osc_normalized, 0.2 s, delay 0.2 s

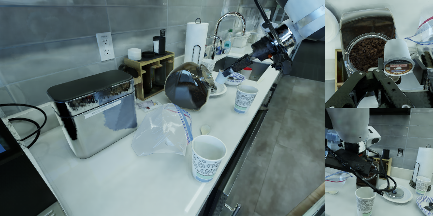R 498 67 195, 50 54 -68, -62 77 16, 49. Camera 82 568 413, 74 -39 -54, -46 -89 1

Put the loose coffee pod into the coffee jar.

[0.040, -0.026, 0.022, -0.001, -0.083, -0.007, 0.78]
